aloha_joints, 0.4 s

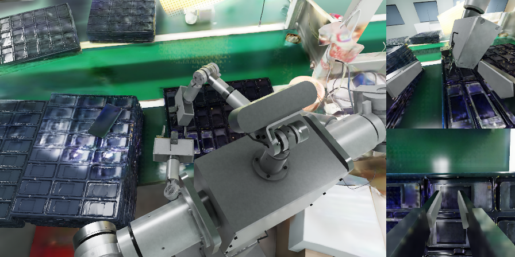R joints 142 -104 -103 -46 19 87 -50, 537 0 63, 11 35 -93, 95 -33 -1, 22. L joints -74 -89 154 -109 68 42 -50, 437 45 169, 87 -42 -26, -46 -89 -9, 80. Camera -147 253 1211, 46 -23 -86, -45 -89 0
[-1.295, -1.554, 2.683, -1.894, 1.185, 0.735, -0.876, 1.00, 2.487, -1.822, -1.799, -0.803, 0.324, 1.516, -0.879, 0.28]

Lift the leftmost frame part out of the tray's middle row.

[-1.305, -1.549, 2.687, -1.907, 1.160, 0.750, -0.859, 1.00, 2.498, -1.818, -1.798, -0.743, 0.325, 1.479, -0.905, 0.28]
